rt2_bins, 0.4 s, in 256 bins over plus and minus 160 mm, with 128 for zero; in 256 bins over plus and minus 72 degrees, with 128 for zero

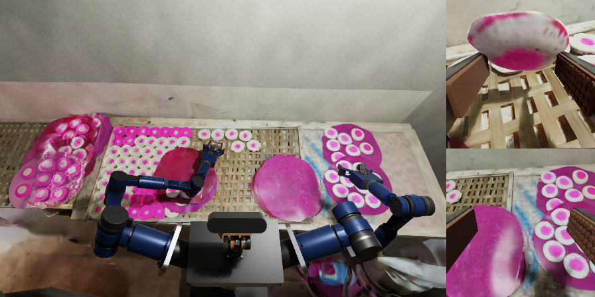R 318 -506 354, 76 3 -65, -2 -100 -7, 75. L 603 80 84, 90 -24 -35, -28 -96 -5, 60. Camera -188 32 1352, 51 0 -86, 1 -100 0

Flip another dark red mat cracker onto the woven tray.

0 128 128 128 128 128 128 1 167 93 103 124 128 128 104
